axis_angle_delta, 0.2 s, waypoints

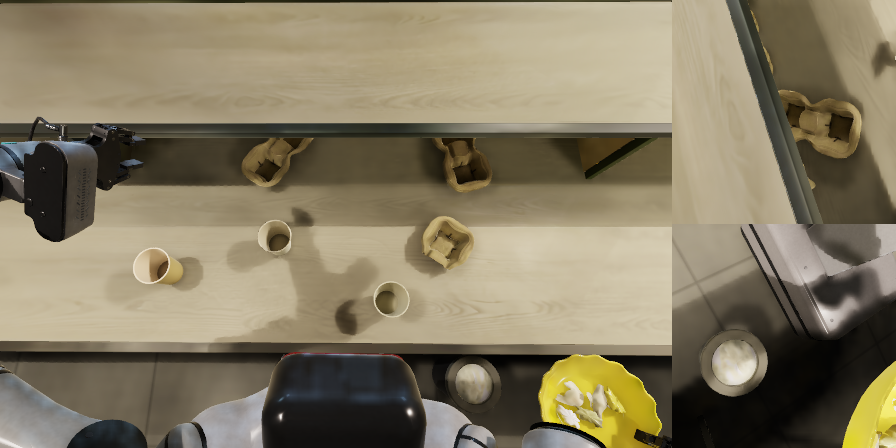R -30 -552 133, 22 32 -92, 44 81 38, 6. L 399 300 375, 55 -22 -81, -75 30 -59, 32. Camera 143 -10 858, 29 1 -96, 1 -100 -1

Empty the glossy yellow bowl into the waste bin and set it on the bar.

right position: -0.1 0.1 -0.2; rotation: 0.94 0.33 -0.08 0.1; gripper: 0.0
left rotation: 0.99 0.01 -0.13 0.1; gripper: 3.2
